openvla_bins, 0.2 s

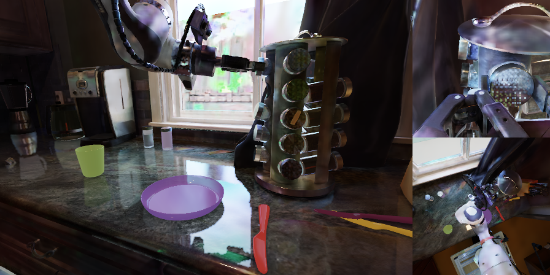R 135 -176 548, 98 15 -11, -14 24 -96, 45. Camera 252, -3 -97 -23

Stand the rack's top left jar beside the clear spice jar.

128 128 128 128 128 128 15
